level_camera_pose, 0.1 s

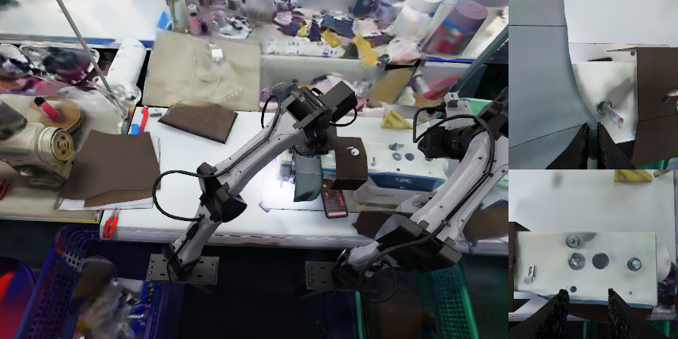R 437 557 366, 2 88 47, 100 0 -4, 33. L 188 633 399, 31 93 22, 95 -30 -7, 9. Camera 888, 2 88 47, 100 -2 0
R609639341502588547600500496033 L547658350531593522595470493009

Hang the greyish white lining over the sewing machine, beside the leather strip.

R608640341501589545600502495033 L550659349533592519594469485000
